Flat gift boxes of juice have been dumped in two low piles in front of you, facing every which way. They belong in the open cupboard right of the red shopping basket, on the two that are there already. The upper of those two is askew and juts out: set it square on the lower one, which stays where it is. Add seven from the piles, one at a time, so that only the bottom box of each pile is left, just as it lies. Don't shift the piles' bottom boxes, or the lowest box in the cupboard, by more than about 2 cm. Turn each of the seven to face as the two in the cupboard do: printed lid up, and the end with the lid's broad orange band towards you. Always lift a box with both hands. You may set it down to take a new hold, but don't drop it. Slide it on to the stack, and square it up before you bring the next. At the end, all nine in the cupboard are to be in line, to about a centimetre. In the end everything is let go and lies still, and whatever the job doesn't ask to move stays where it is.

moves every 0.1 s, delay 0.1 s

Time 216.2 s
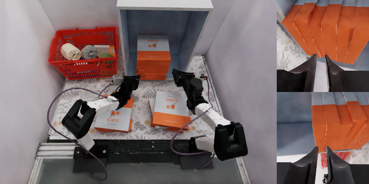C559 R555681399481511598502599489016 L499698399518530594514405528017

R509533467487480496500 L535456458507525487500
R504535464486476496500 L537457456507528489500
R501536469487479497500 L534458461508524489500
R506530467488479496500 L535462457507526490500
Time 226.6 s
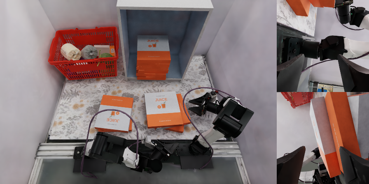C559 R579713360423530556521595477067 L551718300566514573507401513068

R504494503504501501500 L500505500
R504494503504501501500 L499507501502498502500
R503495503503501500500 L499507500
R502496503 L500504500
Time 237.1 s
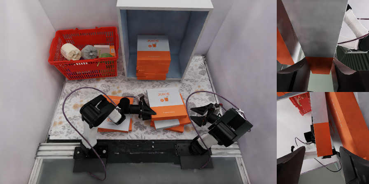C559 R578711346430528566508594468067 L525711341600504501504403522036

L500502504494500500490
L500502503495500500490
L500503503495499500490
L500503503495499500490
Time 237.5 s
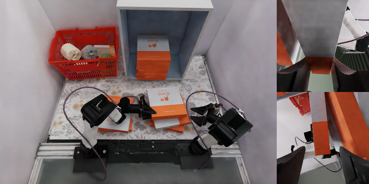C559 R578711346430528566508594468067 L525710342600503501502403524036

L500503502496500500490
L500503502496500501490
L500504501497500501490
L500504500
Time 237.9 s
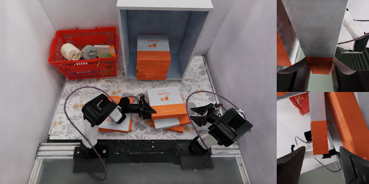C559 R578711346430528566508594468067 L525710343600502501501403526036

L500504500
L500504500
L500504500
R491496508504498500500 L500504500
R484493514507496499500 L500504500
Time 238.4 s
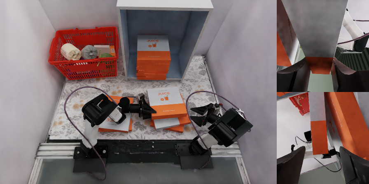C559 R577711346430528566508594468067 L525710343600502501501404526036

R484491516508496500500 L500504500
R486490515507500501500 L500504500
R489491512504502504500 L500504500
R487493508502502505500 L500504500
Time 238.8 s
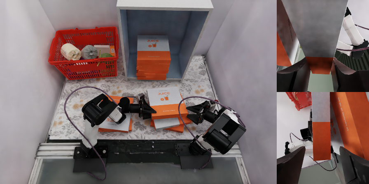C559 R570710348427528563514595474067 L525710343600502501501404526036

R492492508502502505500 L500504500
R495494508501503505500 L500504500
R495495507500503505500 L500503500
R494496505500502504500 L499503500
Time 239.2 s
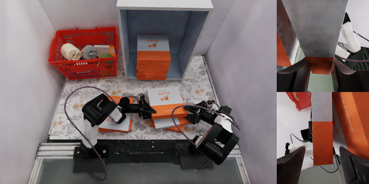C559 R567710348428527564512595473067 L525710343600502501501404526036

R494496505500501503500 L499502499
R495497505499501503500 L499502499
R496498505498501502500 L500502500
R498498505 L500502500
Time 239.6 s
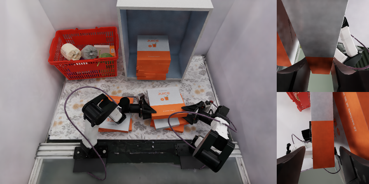C559 R564710348428527564510595472067 L525710343600502501501404526036

R501498505 L499502500
R502500505 L499502499
R502501504 L500502500
R502501504 L500502500
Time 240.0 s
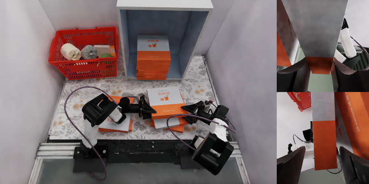C559 R564710348428527564509595471067 L525710343600502501501404526036

R502500503 L500502500
R501500502 L500502500
L500502499
L499502500
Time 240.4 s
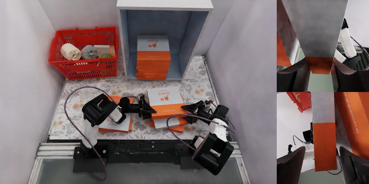C559 R564710349428527564510595471067 L525710343600502501501404526036

L500502499
L499502499
L499502500
L499502499
R500500500500500500460 L500502499
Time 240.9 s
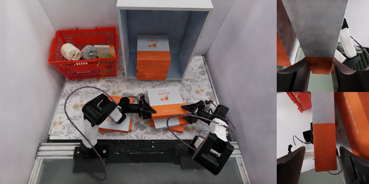C559 R564710349428527564510595471067 L525710343600502501501404526036

R500500500500500500460
R500500500500500500460
R500498500501500501464 L500502498
R500498500501500501465 L500502498
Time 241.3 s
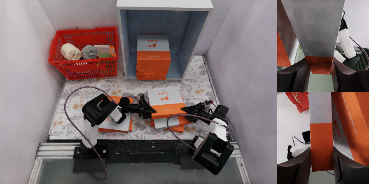C559 R564710349429528564510595470036 L525710343600502502501404527036

R500498500501500501465 L500502498
R499481506503500500490 L498487502500500502490
R499463513505500499490 L496473505
R496454519505500499490 L493464511
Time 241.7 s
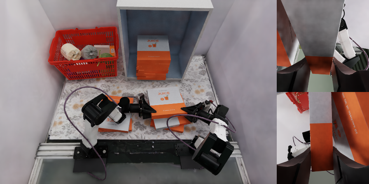C559 R564709350429528564508594468035 L525709344600504503503404529036

R495448524507499498490 L492459516
R494450531509499498490 L491460522506501499490
R494452536509500498490 L490461526509500498490
R493457530512501499490 L490466523511492500490
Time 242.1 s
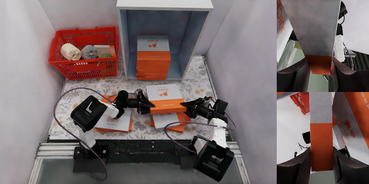C559 R561702355428531563506592462035 L522700350600507503505407535036

R495459523515501499490 L492469518513484502490
R497459518518503500490 L493471515515477503490
R499458516519505499490 L493475517517471504490
R500458516519507499490 L491479523518467506490
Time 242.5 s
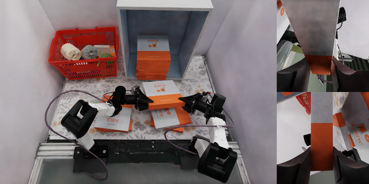C559 R558695359427526564503594465035 L520692350599510512505407535036

R500458516518509499490 L490482528518464507490
R500453517519510497490 L488480534518462508490
R500446517520512496490 L486479536518461508490
R500445514519513496490 L485471535518462507490
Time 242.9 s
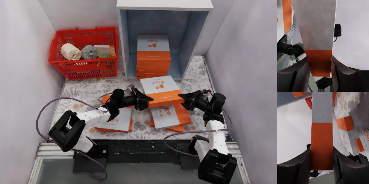C559 R557691361431522569499595469035 L518687352593513534502405531036

R499443512517514496490 L485461533518463506490
R499440511518515495490 L483458529518464506490
R498438511518516495490 L482455526518465507490
R498438509518518495490 L480454522518466507490
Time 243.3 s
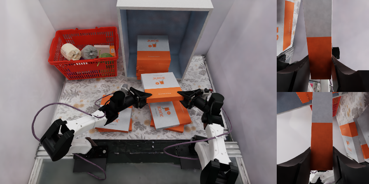C559 R555685363439522576499596471035 L515683357578519560501404528036

R498439507518520495490 L479453518518466507490
R498438505518522495490 L478452515518467506490
R499437503518523495490 L476450513518467506490
R499438500519525496490 L475449509517468505490
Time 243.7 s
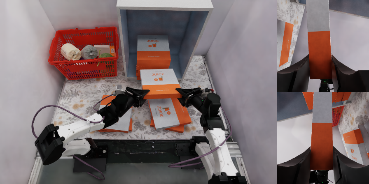C559 R551678364453523585500596474035 L510676360553520583502403522036

R500438499519527496490 L475448505516469504490
R501443500518528496490 L476450502515472503490
R503448502517526497490 L479451500514476501490
R507453505515524497490 L484454498513481499490
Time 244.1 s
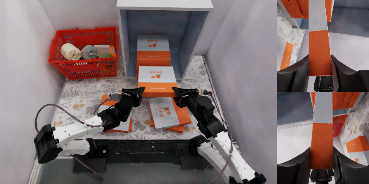C559 R545672361469520593502598480035 L503672361526517595504402517037

R511457507514520499490 L489459498512487499490
R512461508513520500490 L492462500511490498490
R511464505513520501490 L494463501510490497490
R510465503513521501490 L493464502510489496490
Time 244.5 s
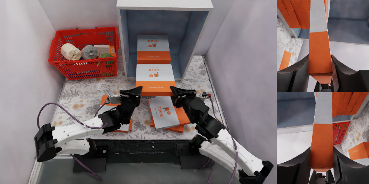C559 R543670361478517596503598483035 L501670360517515598503401514037

R510465502513521502490 L493463502510488496490
R511467503512520502490 L495464501509491495490
R514468504510517502490 L499464500509494495490
R516470505509514502490 L502466500508497495490
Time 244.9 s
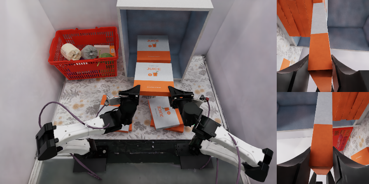C559 R541668360488513598502599488035 L498668361506512599503401512037

R517472505508511502490 L503467499508499495490
R516472505507510502490 L503467499507499495490
R515473504507509502490 L502467499507499495490
R515473504507509502490 L502469499507500495490
